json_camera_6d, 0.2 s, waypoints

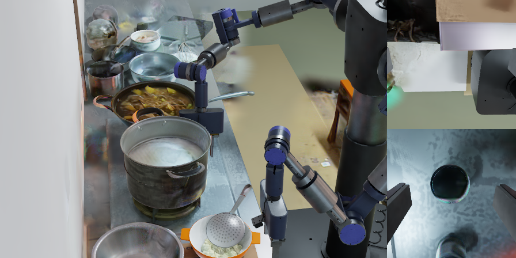R 31 91 2346, 2 93 36, -99 5 -9, 63. L 221 321 1814, 3 83 56, -12 -55 83, 90. Camera 1453, 0 -83 -55
{"right": {"position": [0.031, 0.091, 2.346], "rotation": [0.099, 0.354, -0.930, -0.995, 0.050, -0.087], "gripper": 0.063}, "left": {"position": [0.221, 0.321, 1.814], "rotation": [-0.993, 0.092, -0.079, -0.117, -0.552, 0.825], "gripper": 0.090}}

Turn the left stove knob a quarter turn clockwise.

{"right": {"position": [0.030, 0.101, 2.353], "rotation": [0.099, 0.355, -0.929, -0.995, 0.053, -0.086], "gripper": 0.063}, "left": {"position": [0.221, 0.321, 1.812], "rotation": [-0.993, 0.091, -0.080, -0.117, -0.553, 0.825], "gripper": 0.090}}
